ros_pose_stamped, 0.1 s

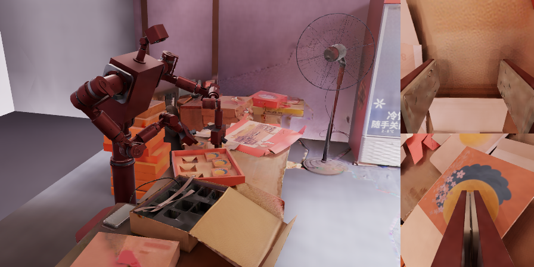R 270 194 65, 40 63 -67, 61 -73 -32, 0. L 405 207 23, 0 1 -100, -4 -100 0, 44. Camera 977 -1679 846, -32 88 -34, 94 34 0
right_pose: {position: {x: 0.2696, y: 0.1936, z: 0.0646}, orientation: {x: -0.878, y: -0.251, z: -0.305, w: 0.271}}
right_gripper: {position: 0.0000}
left_pose: {position: {x: 0.4052, y: 0.2072, z: 0.0227}, orientation: {x: -1.000, y: 0.020, z: 0.001, w: 0.003}}
left_gripper: {position: 0.0443}

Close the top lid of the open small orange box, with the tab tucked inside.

right_pose: {position: {x: 0.2697, y: 0.1934, z: 0.0649}, orientation: {x: -0.878, y: -0.251, z: -0.306, w: 0.271}}
left_pose: {position: {x: 0.4028, y: 0.2075, z: 0.0156}, orientation: {x: -1.000, y: 0.020, z: 0.002, w: 0.003}}
left_gripper: {position: 0.0441}
